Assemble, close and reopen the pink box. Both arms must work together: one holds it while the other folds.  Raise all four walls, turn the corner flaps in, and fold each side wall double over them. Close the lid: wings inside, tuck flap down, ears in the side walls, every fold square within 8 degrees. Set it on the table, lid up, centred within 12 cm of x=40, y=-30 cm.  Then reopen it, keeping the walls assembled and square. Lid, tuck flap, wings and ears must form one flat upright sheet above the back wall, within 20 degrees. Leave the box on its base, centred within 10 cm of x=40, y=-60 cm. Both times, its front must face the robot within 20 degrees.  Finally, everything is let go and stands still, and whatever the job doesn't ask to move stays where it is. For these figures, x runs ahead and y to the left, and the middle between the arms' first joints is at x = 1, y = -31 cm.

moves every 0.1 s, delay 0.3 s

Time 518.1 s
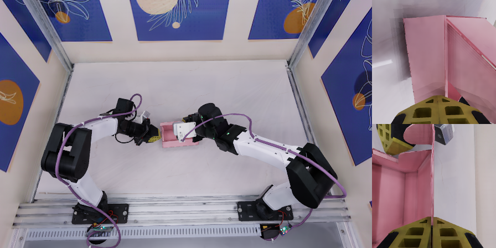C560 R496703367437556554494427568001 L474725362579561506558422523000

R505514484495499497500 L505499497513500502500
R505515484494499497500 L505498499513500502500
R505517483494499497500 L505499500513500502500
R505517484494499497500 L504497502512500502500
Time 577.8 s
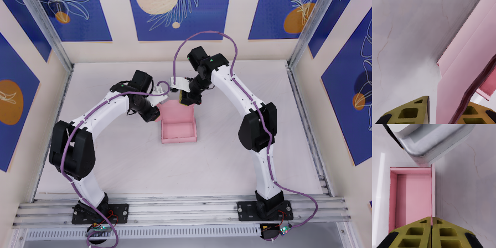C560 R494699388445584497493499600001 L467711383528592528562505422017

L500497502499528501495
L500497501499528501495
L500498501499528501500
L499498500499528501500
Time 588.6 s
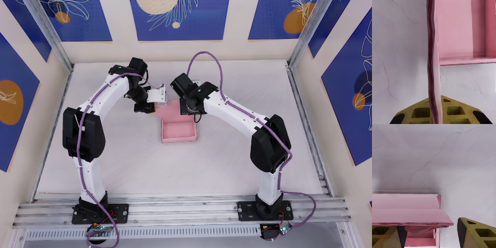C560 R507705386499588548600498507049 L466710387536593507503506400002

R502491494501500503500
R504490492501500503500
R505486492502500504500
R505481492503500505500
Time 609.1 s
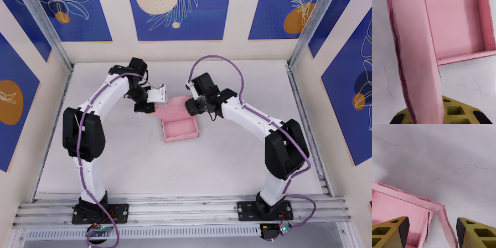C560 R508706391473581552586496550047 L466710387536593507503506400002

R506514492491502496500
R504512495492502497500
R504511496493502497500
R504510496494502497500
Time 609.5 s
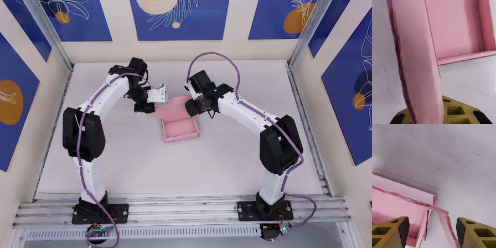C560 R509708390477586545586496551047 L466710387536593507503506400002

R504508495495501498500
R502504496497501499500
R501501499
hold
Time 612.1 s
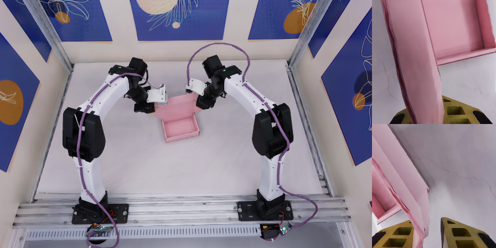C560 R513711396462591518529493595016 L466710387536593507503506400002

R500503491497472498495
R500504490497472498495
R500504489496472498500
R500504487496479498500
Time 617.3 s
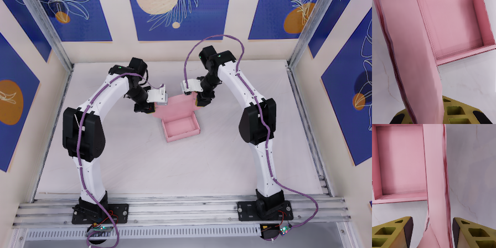C560 R509709398459591499477491597039 L466710387536593507503506400002

R502501499500496499494
R502500499500496500494
R502500499500496500494
R501500499500497500494
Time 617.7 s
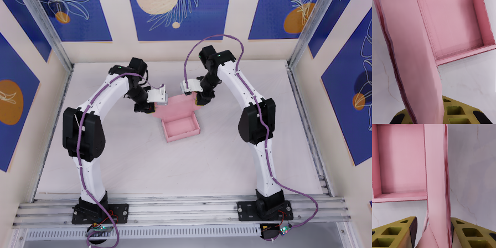C560 R509709398460591498475491596030 L466710387536593507503506400002

R500500499500498500494
R500500499500499500494
R499500500500499500494
R499500500500500500494
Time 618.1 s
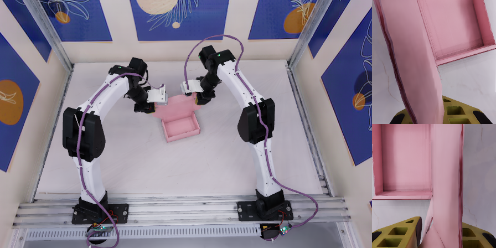C560 R509709397460592497471491595022 L466710387536593507503506400002

R500500501500500500494
R500500500500500500495
R500500500500500500495
R500500500500500500495
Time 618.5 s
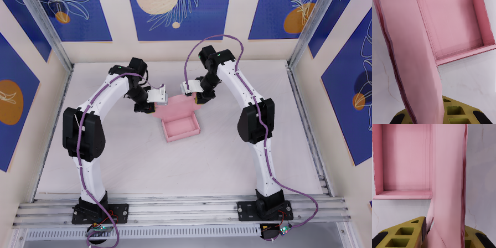C560 R509709397460592497470490595013 L466710387536593507503506400002

R500500500500500500495
hold
hold
hold
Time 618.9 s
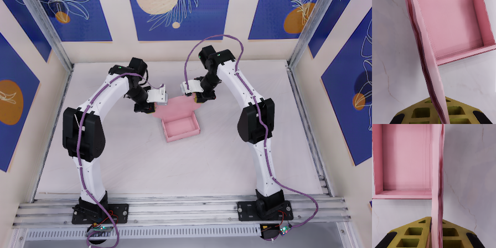C560 R509709397460592497470491595002 L466710387536593507503506400002

hold
R501500497500503500500
R501500494500505500500
R502500491500508500500
R503498490501510500500
R503498489500511500500
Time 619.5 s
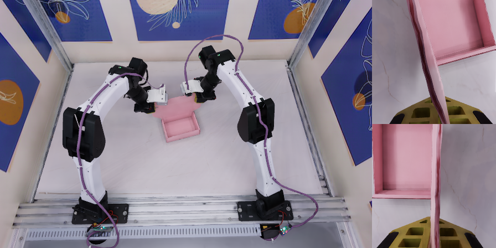C560 R510710397460592497470491595001 L466710387536593507503506400002

R503498488500511500500
R503498488500511499500
R503498487500510499500
R502498489500508498500
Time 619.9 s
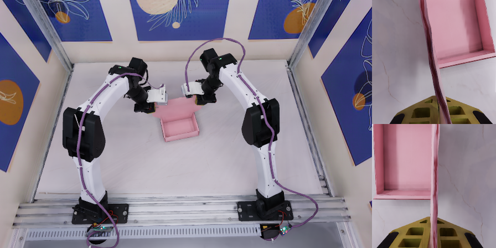C560 R510710395459591500477490597001 L466710387537593507503506400002

R502498489500508498500
R502498488501509498500
R502498488501508498500
R501498490501506498500
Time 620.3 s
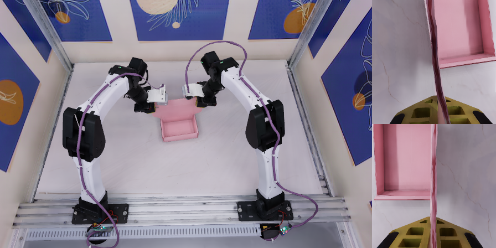C560 R511710392459591502485491598001 L467710387537593507503506400002

R501498495501504499500
R501498497501503499500
R500498497502503499500
R500498497502503499500
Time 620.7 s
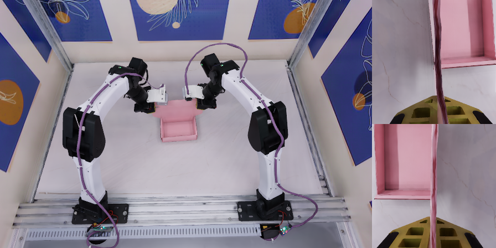C560 R511710390460591504490492599001 L467710387537593507503506400001

R501498497
R500498499
R500498501
R500498501
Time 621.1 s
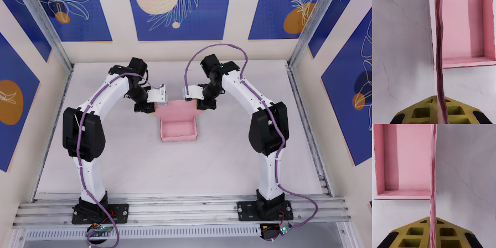C560 R511710389460592505492491599001 L467710387537593507503506400001

R501498501
R501498501
R501498501
R501498501
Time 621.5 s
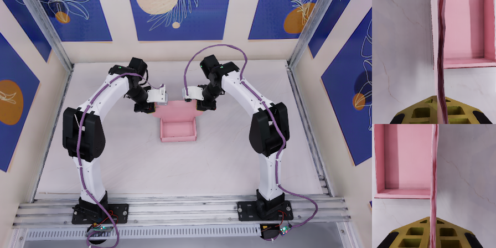C560 R511710389461592505492492599001 L467710387537593507503506400001

R501498501
R501498501
R501498501
R500498502498499500500 L500500501498500500500
R500498504496499500500 L500500503496500500500
R500497506495500500500 L500500504494500500500
R498500507493499500500 L499502503492500500500
R496505506490499501500 L498506499489500500500
R496506505489499502500 L499506497488500499500
R497506504489499502500 L500505496488500499500
R497505501488498503500 L500504494487501499500
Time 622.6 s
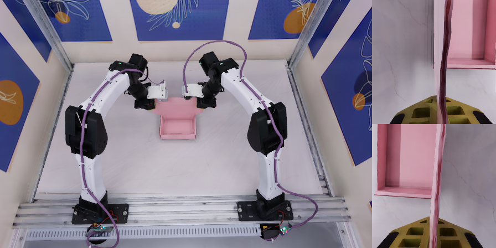C560 R511708390463593504493493599001 L467709390536593506503505400001

R497505499490498503500 L500503492489501499500
R497506497491498503500 L500504490491501499500
R496506495493498503500 L499504488492501499500
R496506497494498504500 L499504490494501499500
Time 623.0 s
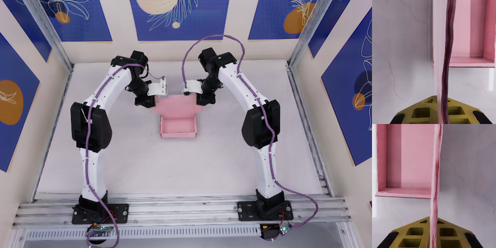C560 R511708393464593499494498600001 L467709392536593501504499400001

R496506498495498504500 L499504492494500499500
R496505500496498503500 L499503494495500499500
R497504501497499503500 L500502497497500498500
R498501501
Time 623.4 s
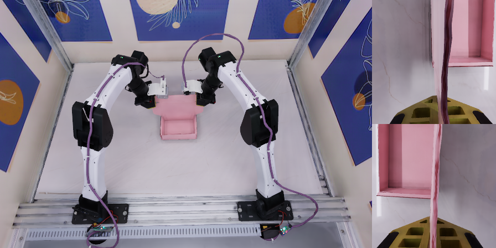C560 R511708392464593495493502600001 L466710390536593497503495400001

R499498500 L502498500
R499498500 L502499500
R499498500
R499498500
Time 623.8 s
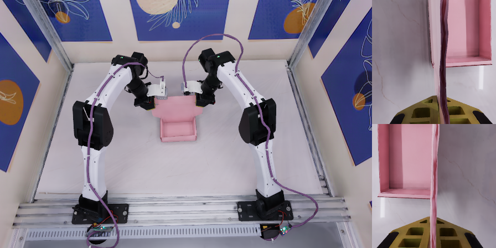C560 R511710392462592492492506599001 L466711389537593493503491400001

R499498500
R498498500
R498499500
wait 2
R499499500501500500522
R499499500501500500522
R499499500501500500514
R500500501
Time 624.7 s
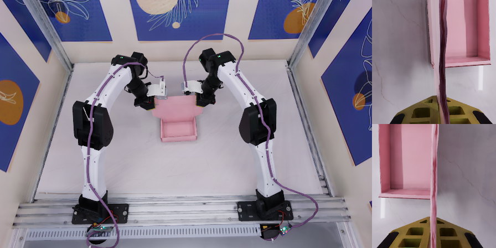C560 R511709392462592491492506599004 L466710389537592493503491400001

hold
hold
hold
R502500500
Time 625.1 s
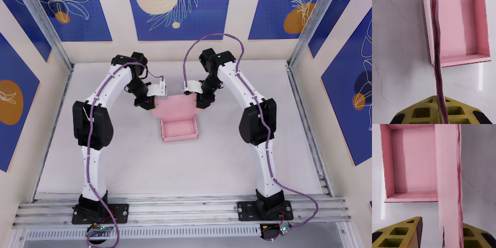C560 R510709392461592491492506599021 L466710389538592493503491400001

R513494500
R524487500
R532481500
R538475499
R528478495
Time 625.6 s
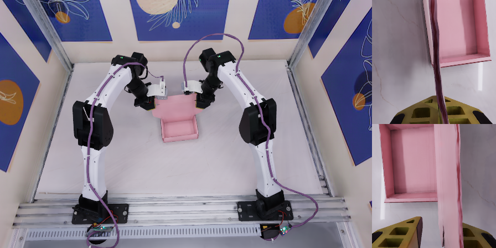C560 R511709392461592492492506599021 L466710389538592493503491400001

R515482492
R505488481500504500500
R501492472500510500500
R499494468502515501500
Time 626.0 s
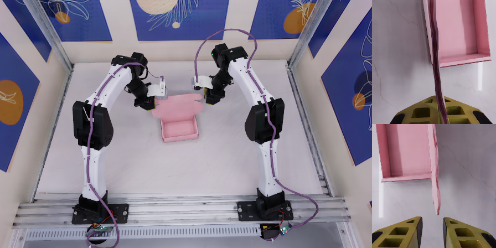C560 R520706395460592494494504600021 L466711389538592492503491400001

R494493477506519503500
R493497483507521503500
R494501486507523503500
R493503494507525502505
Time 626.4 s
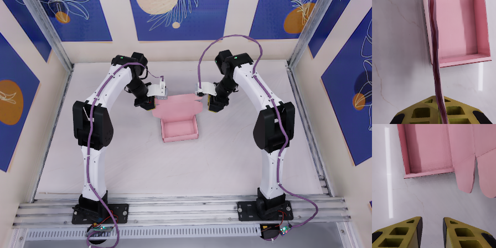C560 R523705384460592494502508600021 L466711389538592493503491400001

R491504501508527503505
R490505507508528503500
R491506508508529503500
R491505508508530503500
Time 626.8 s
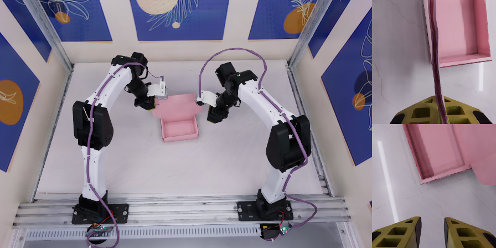C560 R522706374458591504521505598025 L466711389538592493503491400001

R492504508508531503500
R492502508509531504500
R493502509509532504500
R493502509510532504500
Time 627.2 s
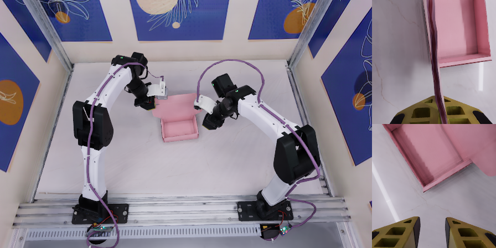C560 R519710371460590517543502590026 L466711389538592493503491400001

R493501510510532504500
R494501510510532504500
R495500510510533505500
R495502514511532505500
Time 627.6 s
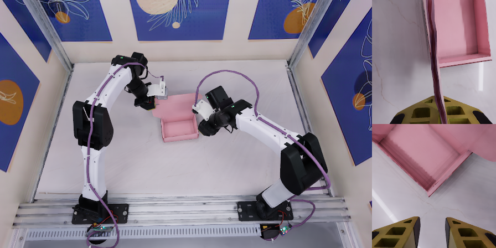C560 R517714368465589530564500577026 L466711389538592493503491400001

R495503518511532505500
R494504521512531505500
R493508522512531505500
R494513520510529504500
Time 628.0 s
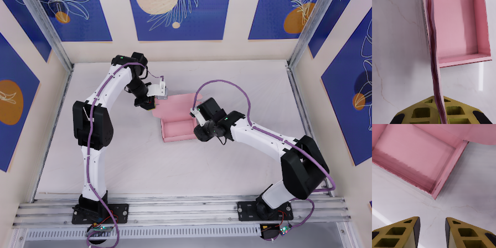C560 R514717366472587541581498559026 L466711389538592493503491400001

R496515519509527503500
R498511518509524502500
R499506516508518502500
R499504514508516501500
